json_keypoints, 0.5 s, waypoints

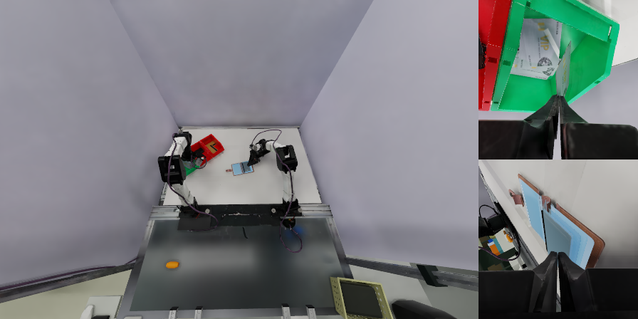R 350 -69 26, -19 80 -58, 13 -56 -82, 0. L 348 409 104, -9 19 -98, -93 33 15, 2. Camera -162 13 954, 51 -1 -86, -1 -100 0
{"right": {"points": [372.6, -164.8, 95.2, 349.1, -63.7, 34.2, 351.6, -75.0, 17.8]}, "left": {"points": [358.6, 386.6, 221.6, 337.3, 413.1, 106.0, 357.8, 405.7, 102.7]}}

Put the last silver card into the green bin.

{"right": {"points": [368.5, -167.7, 75.6, 344.6, -72.6, 5.7, 347.5, -85.2, -9.6]}, "left": {"points": [365.3, 386.9, 190.2, 342.3, 415.3, 74.5, 376.3, 403.6, 70.5]}}
